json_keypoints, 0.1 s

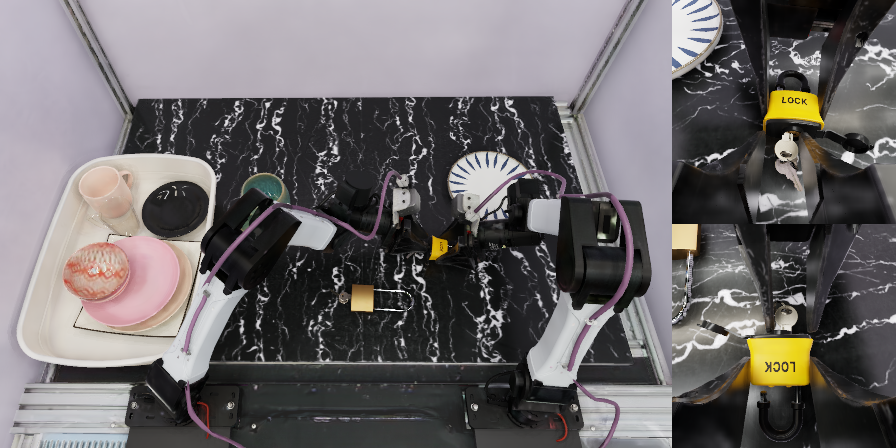R 316 -189 38, 12 91 -41, 99 -13 0, 47. L 331 -150 47, -10 -97 -21, -99 9 8, 31. Camera -176 11 962, 51 2 -86, 1 -100 -2
{"right": {"points": [302.3, -297.4, 87.2, 283.2, -184.2, 38.5, 349.7, -192.9, 38.5]}, "left": {"points": [343.6, -33.9, 72.7, 305.9, -148.2, 49.3, 356.5, -152.7, 45.1]}}

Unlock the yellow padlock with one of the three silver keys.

{"right": {"points": [299.4, -302.6, 89.2, 302.1, -193.6, 37.6, 325.2, -196.8, 37.4]}, "left": {"points": [341.8, -38.5, 73.6, 302.0, -151.4, 47.2, 351.9, -157.0, 43.8]}}
